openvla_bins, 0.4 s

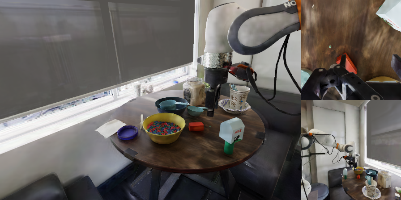R 235 43 583, 7 93 37, -53 35 -77, 75. Camera 405, -8 -92 -38

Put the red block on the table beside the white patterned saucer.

112 143 175 122 55 98 179
